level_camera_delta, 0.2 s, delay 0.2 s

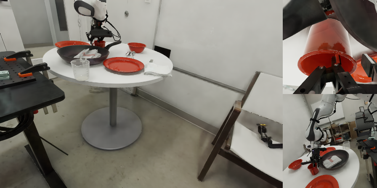R -326 268 1111, -26 86 43, -86 0 -52, 42. Camera 336, 6 52 85, 99 -11 0

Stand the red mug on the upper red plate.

R501500499499501500458
